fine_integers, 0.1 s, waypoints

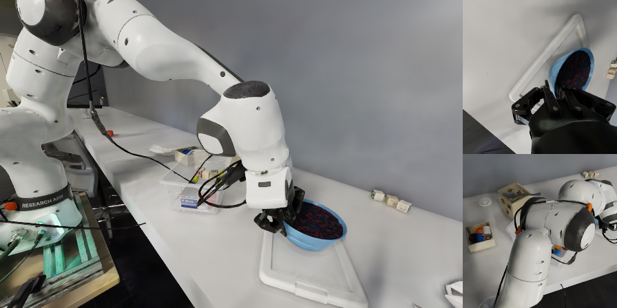R 415 -602 68, 40 -11 -91, 88 -23 42, 22. Camera 63 -749 370, 67 67 -32, 71 -70 5
41517,-60156,6837,22001,16869,3625,2194

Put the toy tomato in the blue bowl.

41498,-59886,7360,21990,16872,3664,2249
